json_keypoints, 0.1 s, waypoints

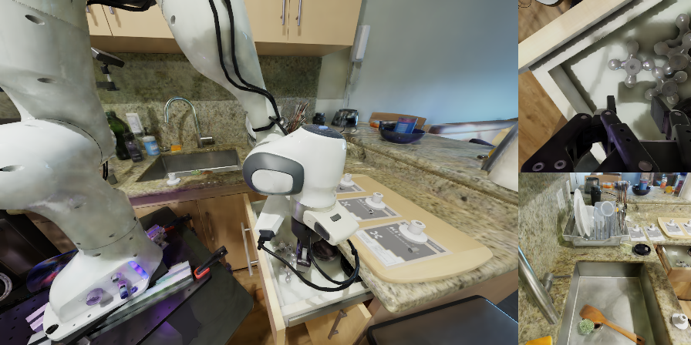R 305 -347 134, 1 0 -100, 92 40 1, 39. Camera 41 -440 534, 66 60 -46, 66 -75 -2
{"arm": {"points": [303.8, -347.2, 253.9, 278.1, -359.1, 133.6, 332.6, -335.4, 134.3]}}

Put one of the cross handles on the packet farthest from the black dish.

{"arm": {"points": [309.8, -352.7, 247.0, 284.9, -364.4, 126.4, 339.5, -340.1, 127.6]}}
